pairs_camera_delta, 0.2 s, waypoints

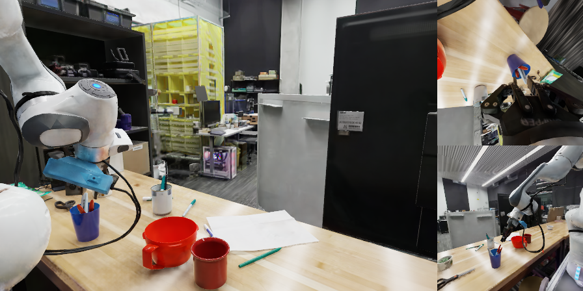R -356 130 743, -32 73 60, -94 -33 -10, 30. Camera 442, -1 -98 -21

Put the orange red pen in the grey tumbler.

position x=-8 y=+27 z=+24 rotation rx=-0.5 ry=+0.2 rz=-0.5 grip=-1
